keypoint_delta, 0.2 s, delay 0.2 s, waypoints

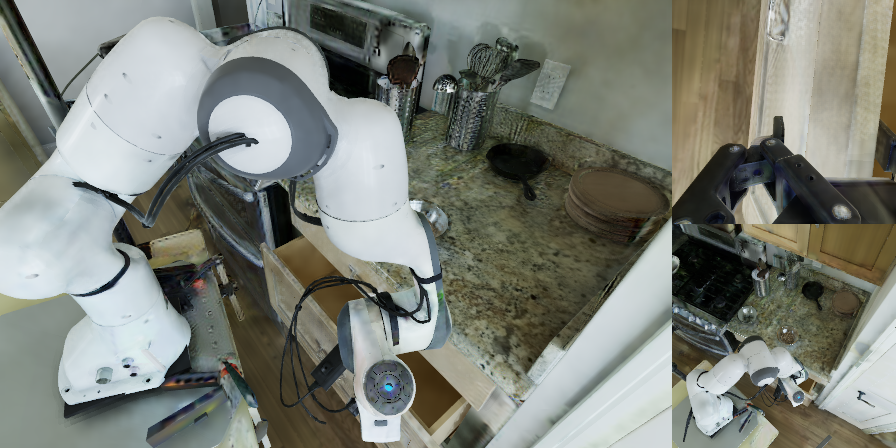R 76 811 360, 1 91 42, 70 -31 65, 62. Camera 586, 0 68 73, 100 0 0

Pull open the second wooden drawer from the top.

R446506459465494468473527469
